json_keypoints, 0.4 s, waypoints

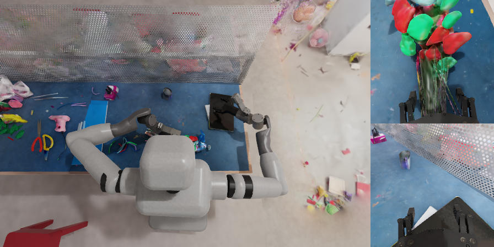R 484 -217 131, 57 73 -37, 79 -61 0, 71. L 275 60 51, -13 -42 -90, -96 29 0, 72. Camera -47 -30 1192, 35 0 -94, 4 -100 1
{"right": {"points": [415.1, -304.6, 176.0, 447.5, -188.8, 131.2, 519.5, -244.8, 131.2]}, "left": {"points": [289.9, 109.7, 159.3, 230.4, 73.2, 51.4, 318.9, 46.6, 51.1]}}

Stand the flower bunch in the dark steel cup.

{"right": {"points": [415.2, -304.4, 176.0, 447.0, -188.2, 131.2, 520.0, -244.8, 131.3]}, "left": {"points": [284.4, 95.2, 126.9, 224.4, 58.5, 19.3, 312.8, 31.8, 18.7]}}
